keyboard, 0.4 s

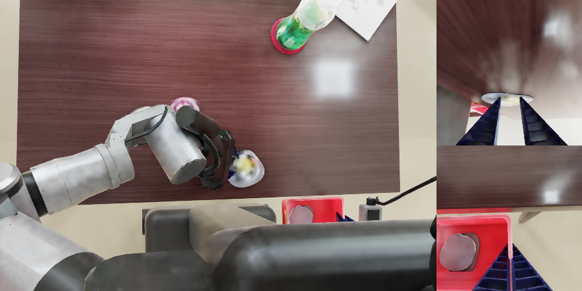R 474 896 -115, -2 85 52, 100 0 3, 5. L 194 852 10, 52 84 -11, 21 0 98, 31. Camera 865, 18 98 6, 98 -18 0

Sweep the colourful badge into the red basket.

R> x5 L> d20 s3 e2
